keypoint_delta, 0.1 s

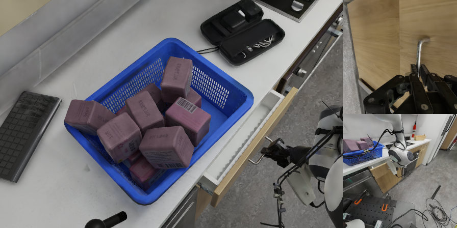R 262 960 398, -56 69 45, -54 -72 44, 8. Camera 851, -4 87 50, 100 4 0

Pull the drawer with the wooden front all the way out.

R556498453498496503507508496
